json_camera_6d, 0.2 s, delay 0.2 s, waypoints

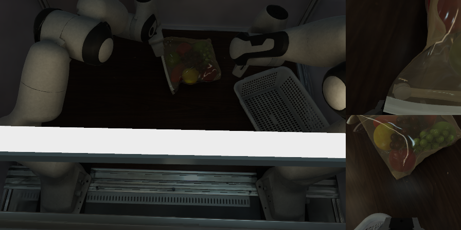R 258 -202 1174, -19 38 91, 42 -80 42, 0. L -78 -317 1390, 10 43 90, 28 85 -44, 14. Camera 1150, 2 -45 -89
{"right": {"position": [0.258, -0.202, 1.174], "rotation": [-0.885, -0.465, 0.007, 0.424, -0.801, 0.423], "gripper": 0.000}, "left": {"position": [-0.078, -0.317, 1.390], "rotation": [0.954, -0.299, 0.035, 0.284, 0.854, -0.437], "gripper": 0.014}}

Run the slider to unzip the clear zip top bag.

{"right": {"position": [0.255, -0.204, 1.159], "rotation": [-0.891, -0.453, -0.021, 0.403, -0.812, 0.422], "gripper": 0.000}, "left": {"position": [-0.117, -0.241, 1.339], "rotation": [0.661, -0.706, 0.255, 0.749, 0.597, -0.288], "gripper": 0.000}}
